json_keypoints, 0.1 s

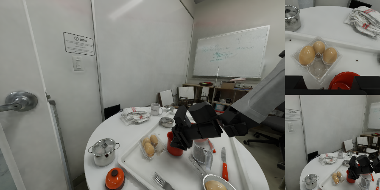R 537 149 74, 83 3 -55, 16 -97 17, 27. Camera 411 535 400, 62 -74 -25, -76 -64 2
{"arm": {"points": [437.1, 145.3, 140.5, 533.4, 172.4, 70.2, 540.7, 126.5, 78.5]}}

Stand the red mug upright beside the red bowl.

{"arm": {"points": [437.5, 148.1, 154.3, 534.1, 175.6, 84.4, 541.6, 129.1, 92.7]}}
